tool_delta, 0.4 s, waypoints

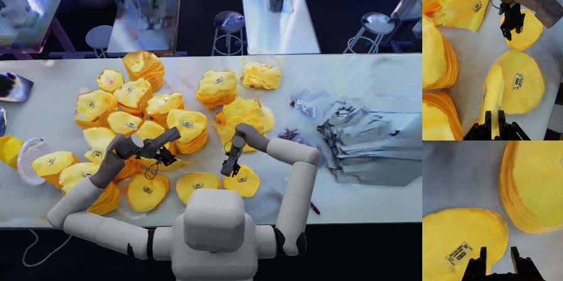R 84 1247 493, -15 94 -31, -90 0 44, 37. L -174 1025 474, 49 85 19, 41 -4 -91, 10. Camera 1309, -1 88 48, 100 1 0

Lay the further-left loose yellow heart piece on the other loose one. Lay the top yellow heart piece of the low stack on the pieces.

R497408480481500544504 L635498583500495512490
